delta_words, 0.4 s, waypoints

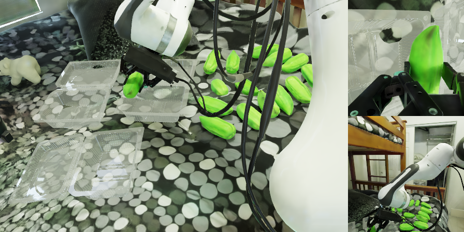R -189 608 829, -52 85 8, -83 -53 16, 48. Camera 724, -7 67 74, 100 10 0

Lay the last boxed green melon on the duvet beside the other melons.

R right 35 up 14 away 2 tipnear 3 cw 9 tipright 2 close 40
